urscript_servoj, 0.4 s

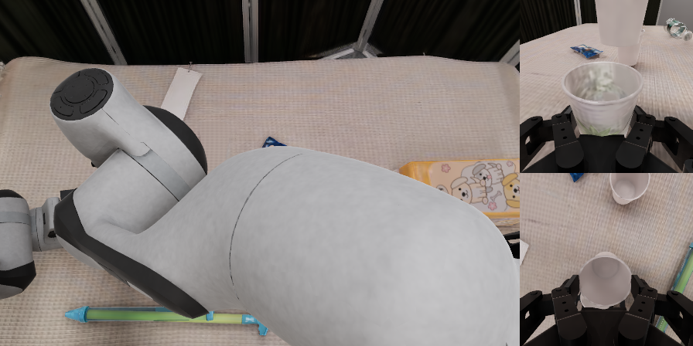R joints 26 13 24 -122 -7 133 80, 366 182 184, 0 0 -100, -94 -33 0, 61. L joints 27 32 7 -144 -75 105 131, 362 253 30, 31 -89 -34, -94 -33 0, 55. Camera 158 -18 852, 36 3 -93, 7 -100 0
servoj([0.4556, 0.2220, 0.4184, -2.1312, -0.1277, 2.3282, 1.4037]) # right
rq_move(72) # right
servoj([0.4712, 0.5586, 0.1219, -2.5088, -1.3174, 1.8401, 2.2945]) # left
rq_move(90) # left

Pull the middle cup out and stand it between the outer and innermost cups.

servoj([0.4422, 0.2641, 0.3876, -2.2307, -0.1612, 2.4711, 1.3933]) # right
servoj([0.4713, 0.5599, 0.1195, -2.5080, -1.3220, 1.8412, 2.2961]) # left
